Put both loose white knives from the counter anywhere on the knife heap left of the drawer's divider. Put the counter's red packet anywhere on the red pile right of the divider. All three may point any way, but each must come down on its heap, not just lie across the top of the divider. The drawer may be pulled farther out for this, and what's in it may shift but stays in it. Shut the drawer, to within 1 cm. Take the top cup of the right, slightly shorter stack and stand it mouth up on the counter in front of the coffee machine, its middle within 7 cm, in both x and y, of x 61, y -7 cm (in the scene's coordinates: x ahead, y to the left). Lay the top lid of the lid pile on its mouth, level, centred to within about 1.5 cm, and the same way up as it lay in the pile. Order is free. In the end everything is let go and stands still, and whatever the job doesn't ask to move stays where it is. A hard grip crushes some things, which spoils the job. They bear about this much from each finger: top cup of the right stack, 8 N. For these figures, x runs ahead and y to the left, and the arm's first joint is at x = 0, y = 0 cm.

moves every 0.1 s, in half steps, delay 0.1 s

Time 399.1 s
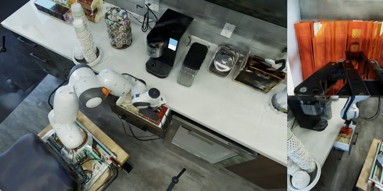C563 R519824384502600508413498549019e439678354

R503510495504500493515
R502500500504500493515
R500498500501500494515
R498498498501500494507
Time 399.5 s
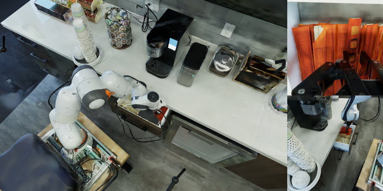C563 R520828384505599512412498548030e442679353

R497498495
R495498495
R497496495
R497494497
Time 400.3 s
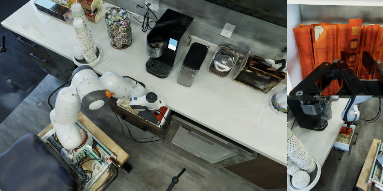C563 R520828383507599512413500548034e441678352

R488432489
R483402484
R475382482
R474410488499506504500
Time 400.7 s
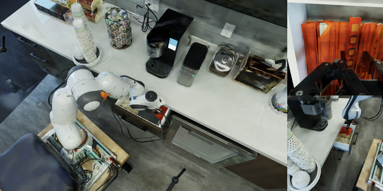C563 R520820382508599513411502546034e437675349

R475446494499506504500
R478480497499506506500
R484502496497506505500
R492508498497506505500
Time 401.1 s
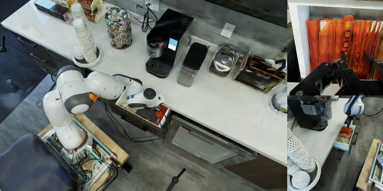C563 R518810381509599514411501546034e429669344

R496506499497506505500
R500504500497504503500
R504502501
R506502501
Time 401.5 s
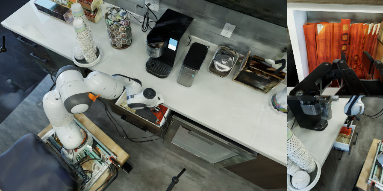C563 R516810380507599512412500548034e429669344

R508502502
R508500502
R508502502
R505502503
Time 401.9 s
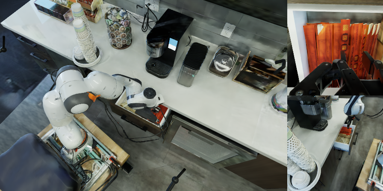C563 R516810380507599512412500548034e429669344

R504504501
hold
hold
hold
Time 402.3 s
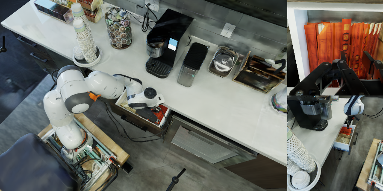C563 R517811380507599512412500548034e430670345

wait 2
R476484486501500504500
R453468473500500510500
R433452460501500513500
R417452448503500513500
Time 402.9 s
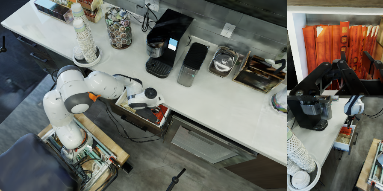C563 R515810379503599511412498548034e429669344

R407460442504502511500
R400470436504500511500
R419480451505500507500
R419486449505500507500
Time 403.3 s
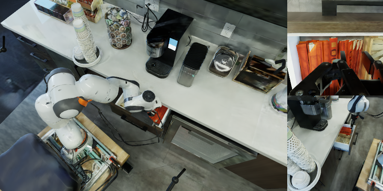C563 R506806373497599511413492548034e422665338

R418492446505498507500
R412496437506498508500
R429494451505496505500
R429506453507496504500
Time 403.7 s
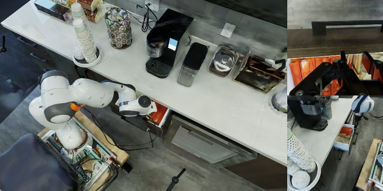C563 R495806364492599512415487550034e417663332

R428520455507494504500
R434526458507494504500
R444546467510496502500
R458564476511498498500
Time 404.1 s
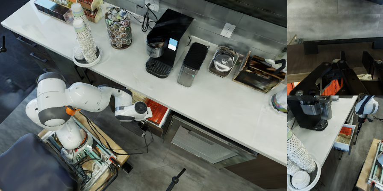C563 R486810358487598512415483549034e414663330

R467574482511498498500
R475590484507498497500
R482600488505496497500
R488600489
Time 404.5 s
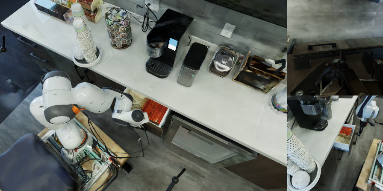C563 R481819356486597519416478549034e419664333

R497586495501496496500
R507568504501496494500
R518546510501498494500
R522530513504498493500
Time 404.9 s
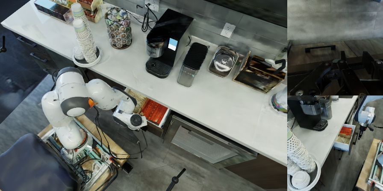C563 R479831357485597520416477548034e429669342

R524520514504498493500
R523514516504498493500
R527510525506500491500
R536508541509500490500
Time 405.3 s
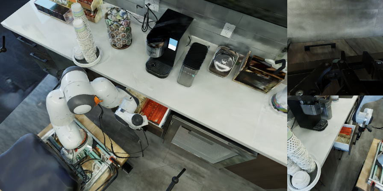C563 R481834359486597522415477548034e433671345

R549504564511502486500
R559502581516502485500
R554502576513502487500
R558502579515502487500
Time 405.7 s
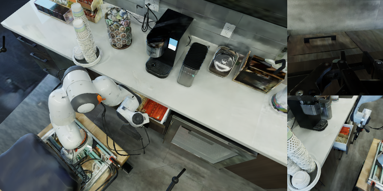C563 R484834366489596526415477548034e435672346

R559502581516504485500
R556502576516504485500
R559500581516504485500
R560500586516504485500
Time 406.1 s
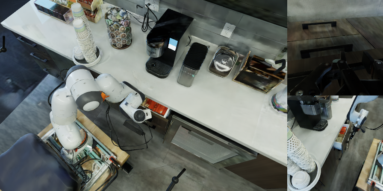C563 R491835378494594534415477548034e438675350

R558500579516504485500
R558500579515502487500
R553500572513502487500
R549500563513502489500
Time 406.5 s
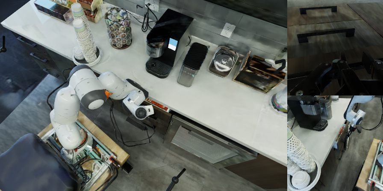C563 R497835388498592540415477548034e440678352

R539500544509502490500
R535500537506502491500
R532500530506502493500
R529500527504502493500
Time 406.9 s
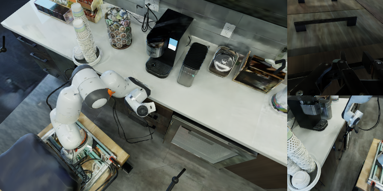C563 R501835396501590544415477547034e442680354

R527498525504502493500
R524498520504502493500
R523498517503502495500
R523498517501502494500
